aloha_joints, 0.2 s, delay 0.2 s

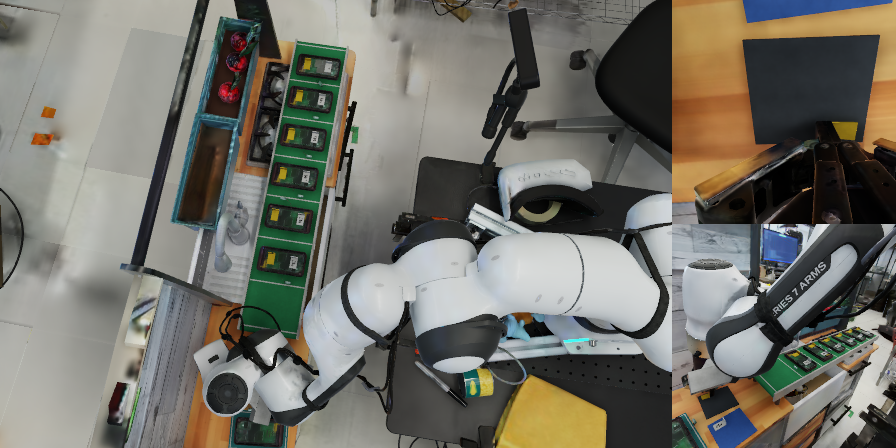R joints 10 76 16 -70 -40 150 51, 685 286 19, 18 -1 -98, 5 100 0, 1. Camera 455 201 1291, 5 -24 -97, -98 -19 0
[0.183, 1.319, 0.272, -1.215, -0.705, 2.614, 0.881, 0.01]

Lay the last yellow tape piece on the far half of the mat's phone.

[0.176, 1.202, 0.280, -1.363, -0.725, 2.630, 0.912, 0.01]
